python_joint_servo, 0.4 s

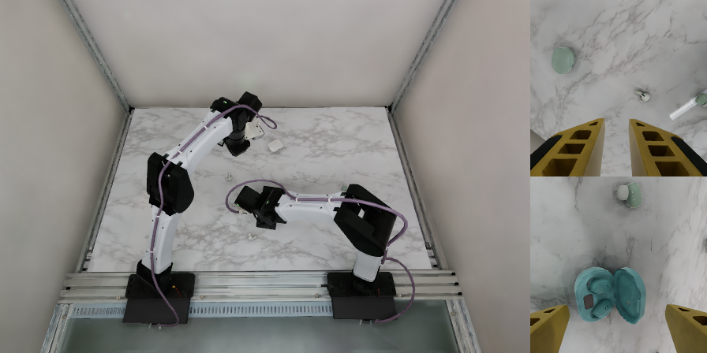R joints 62 103 62 -33 29 -25, 250 -30 53, 53 -4 -85, 84 -15 53, 82. L joints -31 127 124 -76 -15 26, 422 90 152, 28 11 -95, -79 -53 -30, 20. Camera -167 -6 951, 51 -1 -86, -1 -100 1
right.servo_j([1.074, 1.800, 1.075, -0.583, 0.498, -0.436])
right.gripper.move(0.082)
left.servo_j([-0.549, 2.212, 2.158, -1.325, -0.255, 0.450])
left.gripper.move(0.020)

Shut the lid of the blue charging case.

right.servo_j([1.068, 1.845, 1.065, -0.551, 0.472, -0.446])
right.gripper.move(0.073)
